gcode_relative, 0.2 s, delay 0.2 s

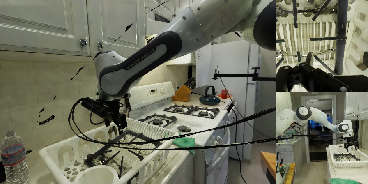R 760 69 122, 10 -21 -97, 96 -23 15, 89. Camera 397 534 385, 44 -88 -15, -89 -45 -3

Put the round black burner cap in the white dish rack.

G91 G1 X-12.2 Y-23.8 Z4.8 A0.6 B0.3 C-1.6 S88.6
